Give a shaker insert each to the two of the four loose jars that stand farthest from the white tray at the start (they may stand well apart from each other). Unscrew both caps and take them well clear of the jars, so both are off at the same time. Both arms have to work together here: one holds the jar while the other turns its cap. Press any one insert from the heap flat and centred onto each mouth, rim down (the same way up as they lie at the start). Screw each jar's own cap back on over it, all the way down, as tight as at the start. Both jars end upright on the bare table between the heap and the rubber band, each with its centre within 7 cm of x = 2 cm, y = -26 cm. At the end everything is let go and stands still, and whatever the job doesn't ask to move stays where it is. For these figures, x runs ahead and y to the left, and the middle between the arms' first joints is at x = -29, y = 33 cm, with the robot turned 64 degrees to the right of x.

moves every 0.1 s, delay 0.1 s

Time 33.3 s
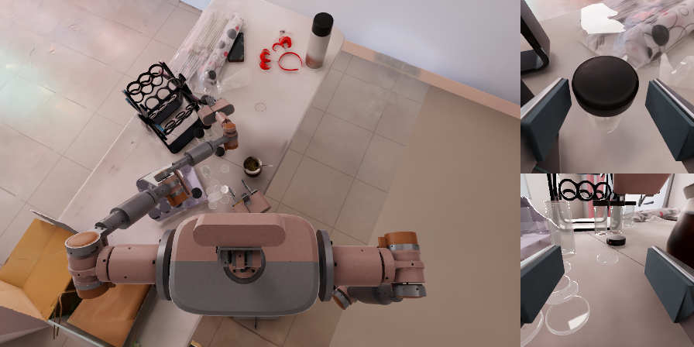C571 R470825347446505584584500554061e567788234 L435816447458553574587500549055e416753331

L499501502e501503498
L499501501
L499501501
L499501502
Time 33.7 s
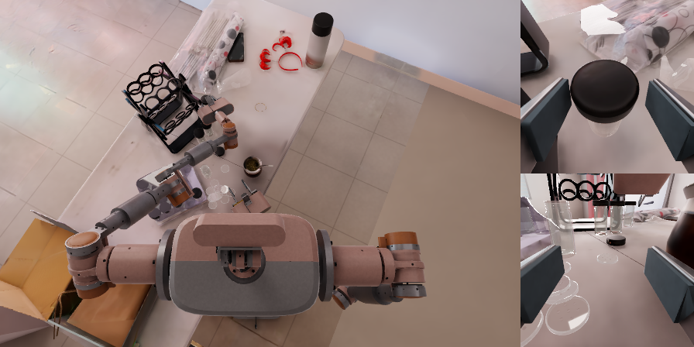C571 R470825347446505584584500554061e567788234 L435817447458552574587500549055e417753330

L498502502
L498501502500501500500
L499501501
L499501501
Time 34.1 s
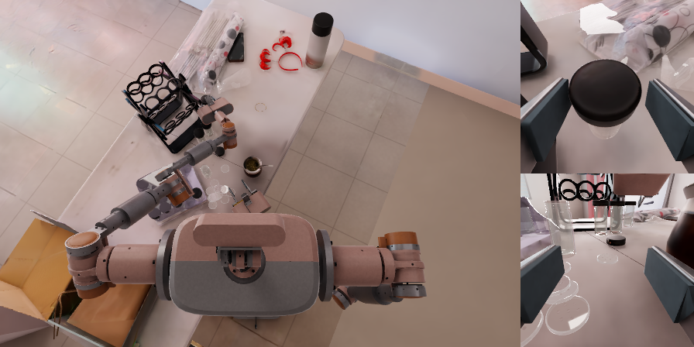C571 R470825347446505584584500554061e567788234 L434817448459552574587500549055e417752331

L499501502
L498501502
hold
hold
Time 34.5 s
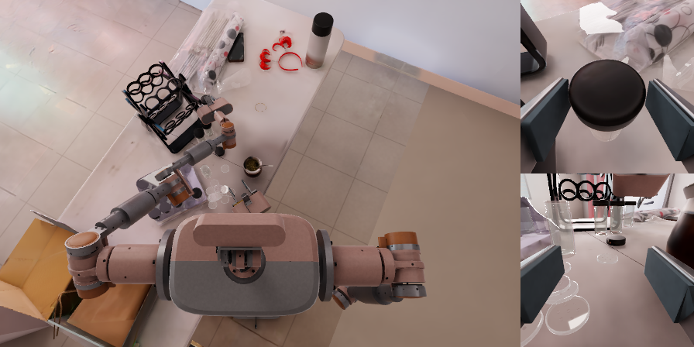C571 R470825347446505584584500554061e567788234 L434818449459553574587500549055e417752331

hold
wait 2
L500500500500500500460
L500500500500500500460
L500501500500500500460
